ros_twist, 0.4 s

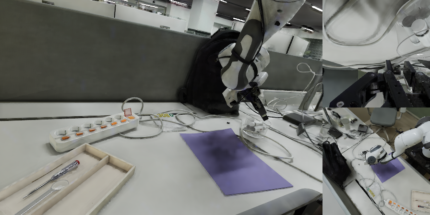R 513 -461 118, -36 -62 -70, 81 -58 9, 25. Camera 75 327 366, 80 -49 -36, -45 -87 18

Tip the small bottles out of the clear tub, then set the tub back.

twist: {linear: {x: 0.009, y: -0.016, z: -0.043}, angular: {x: 0.00, y: 0.00, z: 0.00}}
gripper: {position: 0.024}
